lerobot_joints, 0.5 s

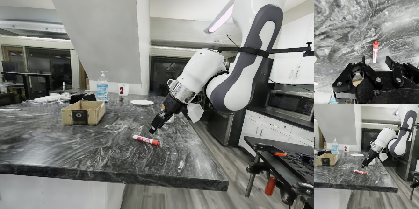R joints 16 35 -22 -134 -16 197 29, 611 -49 68, 47 -12 -87, 22 97 -1, 61. Camera 503 422 273, 22 -95 -21, -97 -24 8
{"j1.pos": 15.7, "j2.pos": 34.8, "j3.pos": -22.0, "j4.pos": -133.8, "j5.pos": -15.8, "j6.pos": 197.2, "j7.pos": 29.1, "grip.pos": 72}

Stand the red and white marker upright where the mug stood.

{"j1.pos": 9.6, "j2.pos": 32.9, "j3.pos": -16.9, "j4.pos": -133.2, "j5.pos": -20.6, "j6.pos": 194.7, "j7.pos": 27.0, "grip.pos": 72}
